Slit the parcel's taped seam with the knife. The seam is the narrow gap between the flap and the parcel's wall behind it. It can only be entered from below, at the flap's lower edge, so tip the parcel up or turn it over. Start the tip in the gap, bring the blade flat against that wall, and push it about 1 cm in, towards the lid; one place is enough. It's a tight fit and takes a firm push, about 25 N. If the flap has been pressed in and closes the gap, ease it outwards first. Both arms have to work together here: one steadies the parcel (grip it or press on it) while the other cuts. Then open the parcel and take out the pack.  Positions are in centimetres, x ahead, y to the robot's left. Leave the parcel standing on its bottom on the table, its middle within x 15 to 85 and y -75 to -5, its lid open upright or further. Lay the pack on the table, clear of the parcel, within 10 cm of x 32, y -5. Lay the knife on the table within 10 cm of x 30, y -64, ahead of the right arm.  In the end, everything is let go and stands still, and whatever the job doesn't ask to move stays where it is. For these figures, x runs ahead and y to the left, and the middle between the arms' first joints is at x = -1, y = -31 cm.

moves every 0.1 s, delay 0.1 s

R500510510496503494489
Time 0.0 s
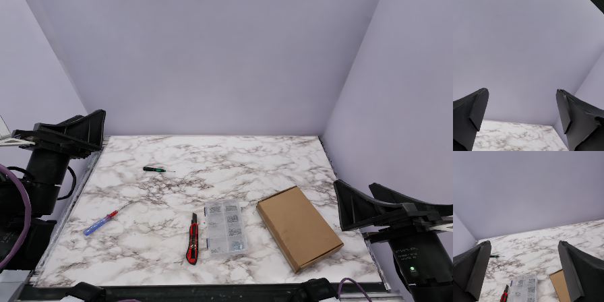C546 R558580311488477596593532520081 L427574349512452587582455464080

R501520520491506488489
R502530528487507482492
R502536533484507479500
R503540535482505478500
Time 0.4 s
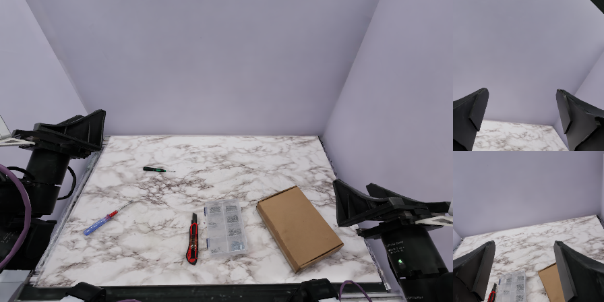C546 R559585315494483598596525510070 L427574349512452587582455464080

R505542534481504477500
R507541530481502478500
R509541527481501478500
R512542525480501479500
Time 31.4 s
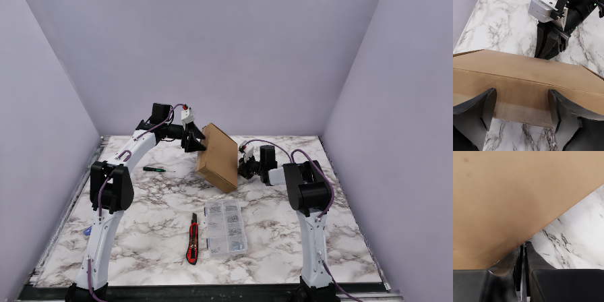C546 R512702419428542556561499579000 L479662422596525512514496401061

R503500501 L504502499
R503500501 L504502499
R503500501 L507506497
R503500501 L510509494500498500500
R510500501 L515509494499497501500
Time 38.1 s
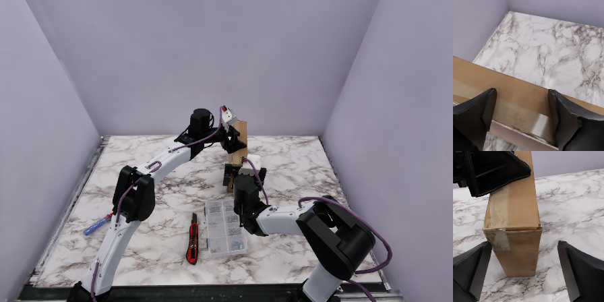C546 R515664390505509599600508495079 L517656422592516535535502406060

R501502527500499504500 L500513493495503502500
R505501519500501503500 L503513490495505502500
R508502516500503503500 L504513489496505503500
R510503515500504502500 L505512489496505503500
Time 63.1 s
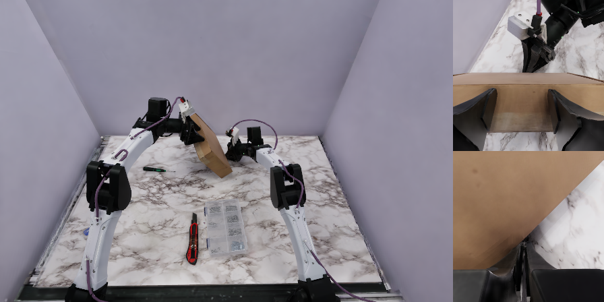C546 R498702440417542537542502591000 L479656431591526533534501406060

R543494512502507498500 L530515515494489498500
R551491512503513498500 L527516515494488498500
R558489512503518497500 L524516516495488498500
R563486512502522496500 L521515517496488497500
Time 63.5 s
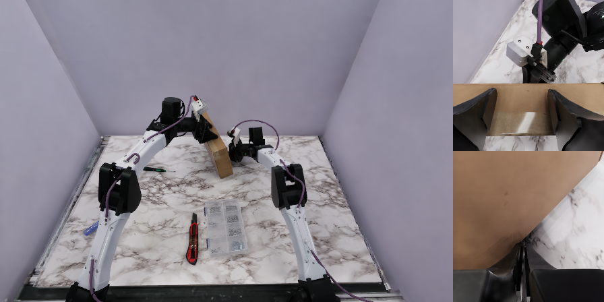C546 R499702439416541535540503592000 L490656433590523537538500408060

R567475511503526496540 L515514517496489498500
R569464509505529496540 L509511517497489498500
R562465512506526495540 L500512515496491499500
R559457515510526496540 L498513513496491499500
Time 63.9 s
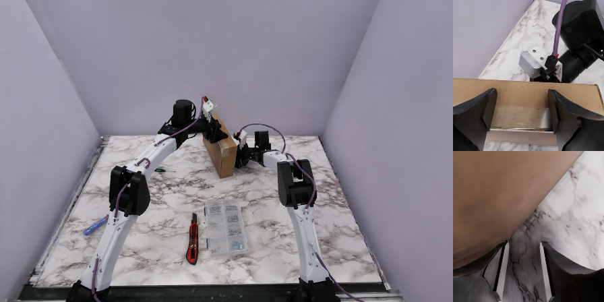C546 R508701432421544543551509586041 L499656435588520543544500410060

R557450512513526497539 L498513513496492500500
R560447501513528497525 L500513513497492500500
R553448507513524498500 L498513512497493500500
R553443511515525498500 L497513510497494500500
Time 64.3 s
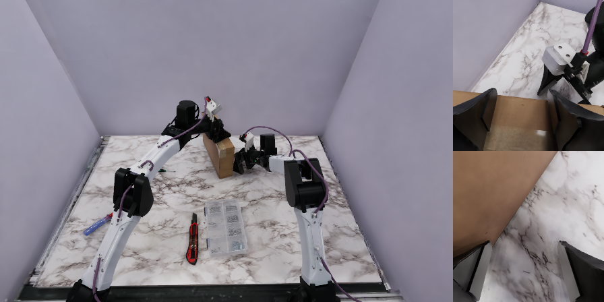C546 R513698427426545550560509580079 L501656436587519546546500411060

R554446507516526499500 L494513509496495500500
R559453492513528499500 L493513509496495500500
R559452489514529499500 L492513508496495501500
R554446490517530500500 L492513508496496501500
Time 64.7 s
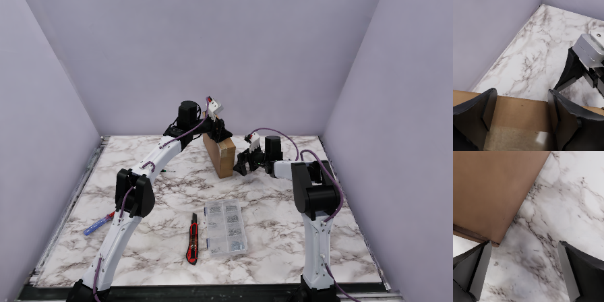C546 R517691420432542560568507573079 L502656437587518547547500412060

R550445489519532500500 L491513508496496501500
R546450489518531501500 L491513508496496501500
R535451490519532501500 L490513506496496501500
R521450490520531502500 L492513505496497501500
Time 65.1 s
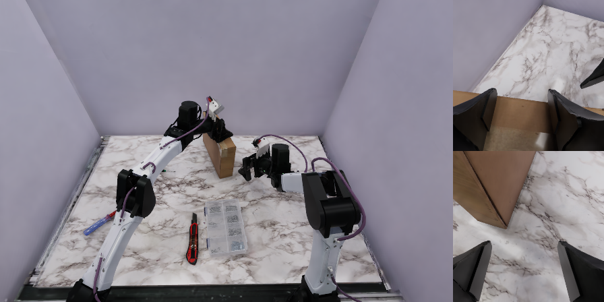C546 R523682409444536574581504559079 L503656437587518547548499412060

R515454493519529502500 L494513504496497501500
R509453498519528503500 L494513502496498502500
R508453506519529503500 L494513502496498502500
R508455507517528503500 L495512502496498502500
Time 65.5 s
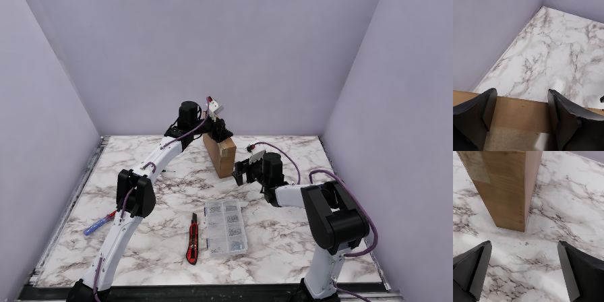C546 R515677402450530581585500552079 L503656437587517547548499412060

R515461509515526503500 L495512502496498502500
R521462509514525504500 L495511501496498502500
R527464509513524504500 L495510501496498502500
R525465507512523504500 L495510501496498502500
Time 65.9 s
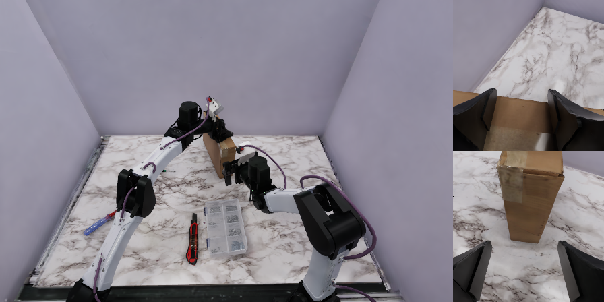C546 R507673400458523588590498544079 L503656437587516547548500412060

R523465505512521504500 L495510501496498502500
R525466507512520504500 L495510501497498502500
R528468508511519504500 L495510501497498502500
R530470508510519504500 L496510501497499502500
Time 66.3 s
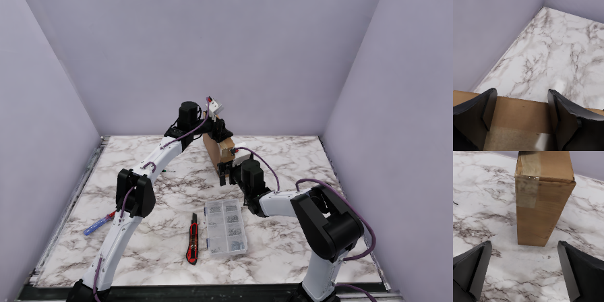C546 R503671398460520590591498541079 L503656437586517548549499413060

R529470508510519504500 L497510501497500501500
R528470507510518504500 L498510501
R528470507510518504500 L498510501
R531471509509517504500 L498509501
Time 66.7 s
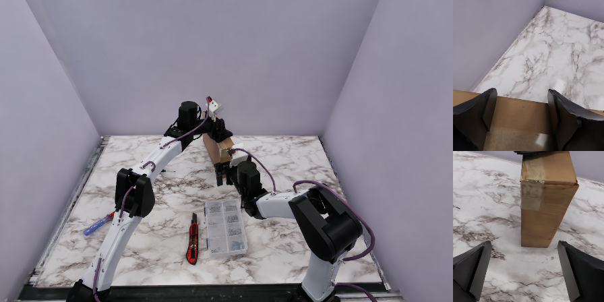C546 R500670397463518591593498538079 L503656437586517548549499413060

R534473510509516504500 L498510501
R535474511508516503500 L499509501
R535474511508516503500 L499509502
R535474511508515503500 L500509502
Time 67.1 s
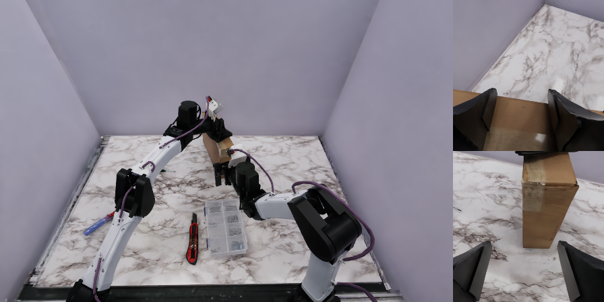C546 R500669397464517592593498537079 L502656437586518548549498413060

R534474511508515503500 L500509502
R532476511508514503500 L500509501
R526484509505512502500 L499509501
R520495507502509500500 L499509501
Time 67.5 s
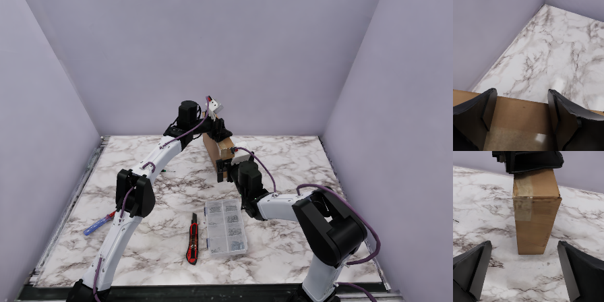C546 R504663398469510595595499531079 L502656437586518548549498413060

R512503503500506499500 L500509501
R505505501 L500509501
R501504500 L500509501
R499503500 L500509501
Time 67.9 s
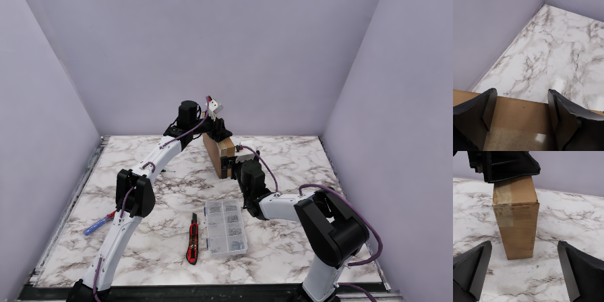C546 R508662399476509597597499524079 L502656437586518548549498413060

R498503500 L499509501
R497503500 L500509501
R497503500 L500509501
R498503500 L499509501
R499503500 L499509501
R499503500 L499509501
R498503500 L500509501
R499503500 L500509501
R499502500 L500509501
R497502505499496500500 L499509501
R495502509499493500500 L499509501
R493502512499491500500 L499509501
R493498511500492501500 L500509501
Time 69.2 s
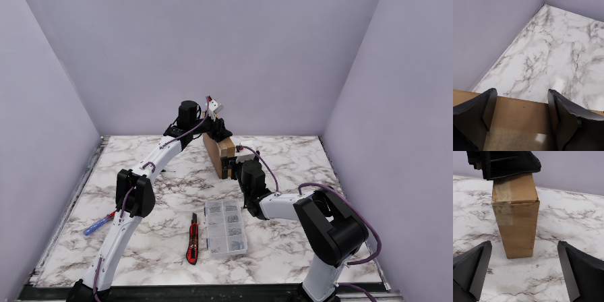C546 R509664400474510596596499527079 L502656437586518548549498413060

R490493510501492501500 L500509501
R489491509501492501500 L500509501
R489491511501491502500 L499509501
R491492512500492501500 L499509501
